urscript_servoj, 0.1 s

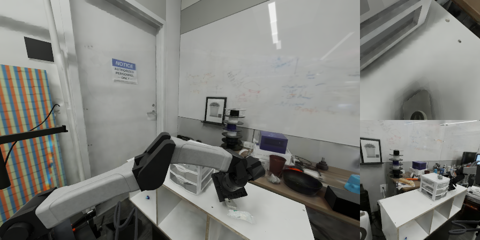R joints -35 163 146 -55 -38 -78, 526 -279 21, 56 36 -75, 70 -69 20, 58. Camera 49 -395 444, 75 63 -19, 64 -77 2
servoj([-0.6067, 2.8389, 2.5524, -0.9518, -0.6658, -1.3584])
rq_move(54)

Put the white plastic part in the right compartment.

servoj([-0.6061, 2.8450, 2.5598, -0.9662, -0.6662, -1.3575])
